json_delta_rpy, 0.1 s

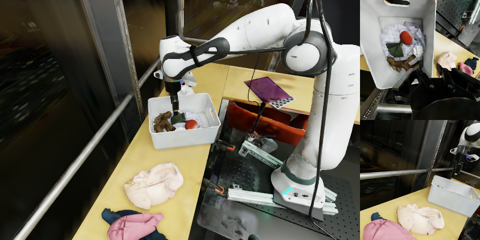R 596 -51 255, -13 15 -98, -51 84 20, 51. Camera 289 568 907, 29 -63 -72, -91 -41 0

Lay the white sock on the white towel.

{"arm": {"position": {"x": 0.7, "y": -6.6, "z": 0.1}, "rotation": {"roll": 0.2, "pitch": 0.0, "yaw": 0.0}}}
